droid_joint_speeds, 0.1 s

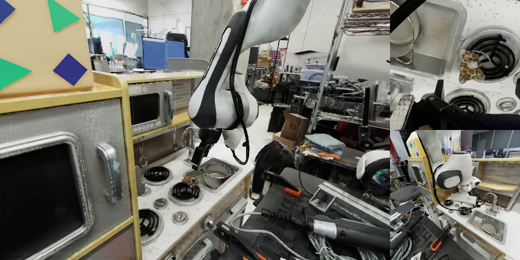R joints -7 43 2 -122 23 181 -46, 597 -81 129, 26 0 -96, -29 95 -8, 88. Camera 215 401 495, 61 -71 -36, -75 -66 5

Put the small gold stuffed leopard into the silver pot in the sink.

[0.01, 0.25, 0.00, 0.23, 0.00, 0.03, 0.00, 0.00]
